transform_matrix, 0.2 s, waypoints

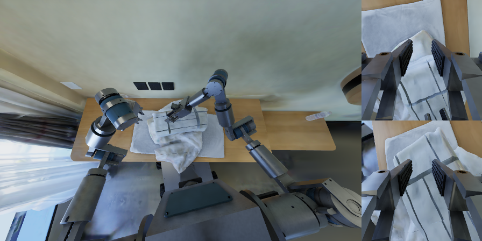R 463 53 256, 8 56 -83, 86 -45 -22, 32. L 501 212 268, 20 8 -98, 89 -43 14, 31. Camera 246 20 874, 28 -6 -96, -21 -98 0
right matrix: 0.498 0.863 0.078 0.463 0.695 -0.452 0.559 0.053 0.518 -0.225 -0.826 0.256; gripper: 0.032
left matrix: 0.408 0.892 0.195 0.501 0.900 -0.429 0.078 0.212 0.153 0.144 -0.978 0.268; gripper: 0.031

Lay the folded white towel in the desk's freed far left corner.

right matrix: 0.501 0.862 0.077 0.461 0.694 -0.453 0.559 0.041 0.516 -0.227 -0.826 0.262
left matrix: 0.412 0.893 0.182 0.497 0.897 -0.432 0.089 0.200 0.158 0.127 -0.979 0.268; gripper: 0.030
